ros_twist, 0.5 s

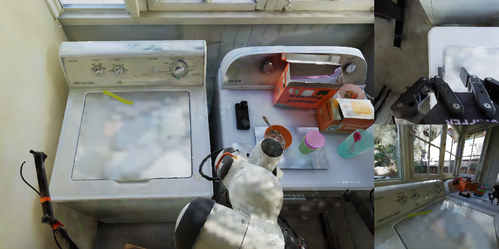R 446 -126 22, 1 0 -100, 97 23 1, 36. Camera 95 59 1090, 44 10 -89, 24 -97 1

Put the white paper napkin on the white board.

twist: {linear: {x: -0.001, y: -0.001, z: 0.132}, angular: {x: 0.00, y: 0.02, z: 0.00}}
gripper: {position: 0.060}
